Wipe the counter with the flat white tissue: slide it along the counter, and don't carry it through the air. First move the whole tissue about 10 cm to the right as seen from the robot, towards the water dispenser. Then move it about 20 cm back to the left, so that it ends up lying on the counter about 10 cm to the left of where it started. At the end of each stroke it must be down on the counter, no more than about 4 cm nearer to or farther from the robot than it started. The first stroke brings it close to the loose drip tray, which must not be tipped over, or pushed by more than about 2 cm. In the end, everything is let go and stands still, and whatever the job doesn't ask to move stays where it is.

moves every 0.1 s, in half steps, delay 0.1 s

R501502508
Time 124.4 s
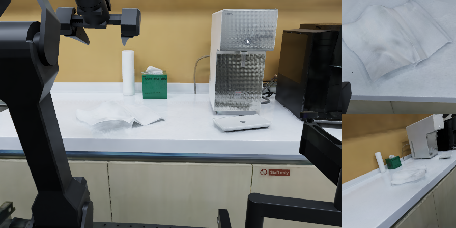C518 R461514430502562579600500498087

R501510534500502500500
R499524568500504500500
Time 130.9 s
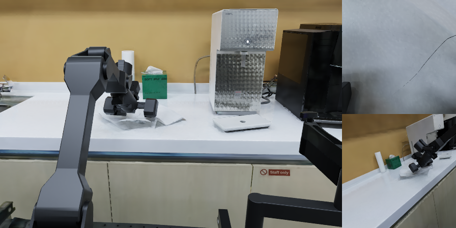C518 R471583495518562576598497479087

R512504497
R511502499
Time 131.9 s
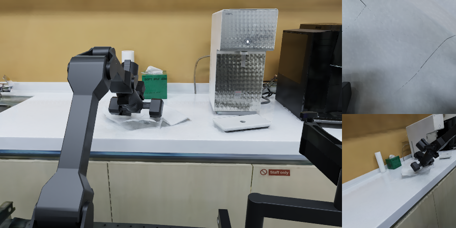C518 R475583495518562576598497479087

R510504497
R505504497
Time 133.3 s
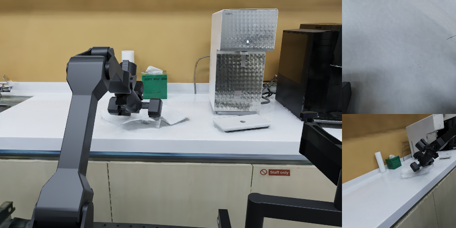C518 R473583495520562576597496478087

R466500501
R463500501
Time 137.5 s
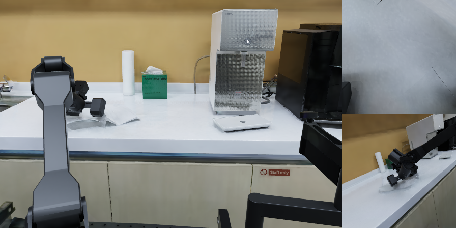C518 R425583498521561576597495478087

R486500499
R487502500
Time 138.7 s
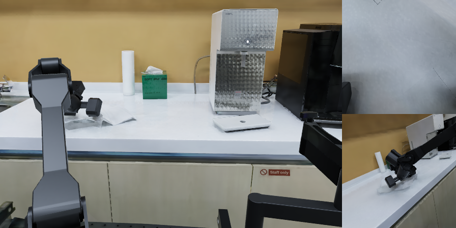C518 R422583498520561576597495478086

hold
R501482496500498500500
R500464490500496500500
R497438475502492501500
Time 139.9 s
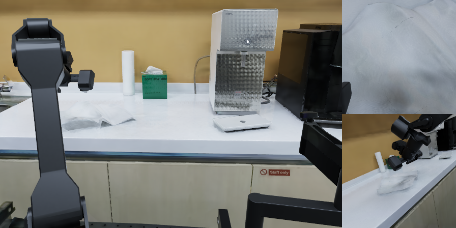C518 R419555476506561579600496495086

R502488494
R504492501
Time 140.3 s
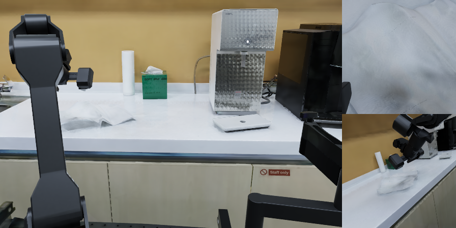C518 R419554476506560579600496496086

R500496500
R502496501
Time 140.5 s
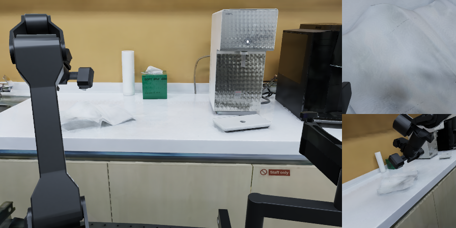C518 R419553476505560580600496496086

hold
hold
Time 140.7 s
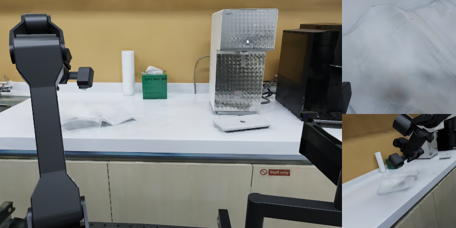C518 R419553476505560580600496496086

hold
hold
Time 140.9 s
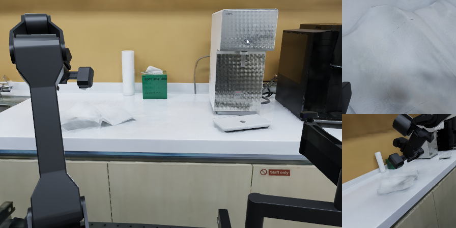C518 R419553476505560580600496496086

hold
hold
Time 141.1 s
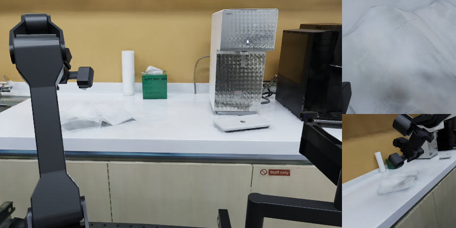C518 R419553476505560580600496496086

hold
hold
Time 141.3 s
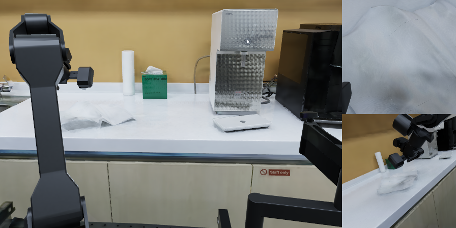C518 R419553476505560580600496496086

hold
hold
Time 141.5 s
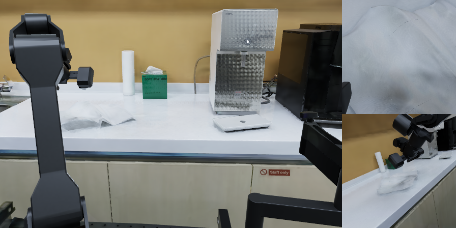C518 R419553476505560580600496496086

hold
hold
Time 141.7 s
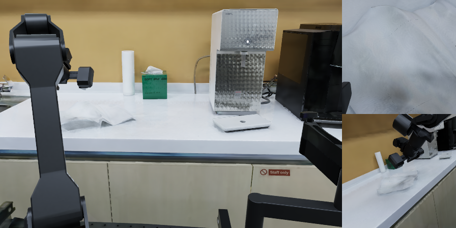C518 R419553476505560580600496496086

done
